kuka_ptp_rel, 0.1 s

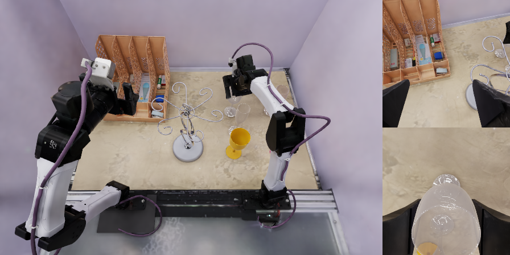R joints 13 114 101 -44 -1 0, 472 -195 139, 52 13 -84, 23 -97 -1, 67. L joints -21 57 94 -53 -6 -2, 248 226 439, 93 -25 -28, -26 -96 0, 88. Camera -161 11 951, 49 0 -87, 0 -100 0

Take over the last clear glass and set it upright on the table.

R: PTP_REL {A1 -0.01, A2 0.07, A3 -0.49, A4 0.50, A5 -0.01, A6 -0.01}
R: GRIP(26.7)
L: PTP_REL {A1 0.06, A2 -0.03, A3 0.01, A4 -0.04, A5 0.06, A6 0.02}
L: GRIP(88.4)
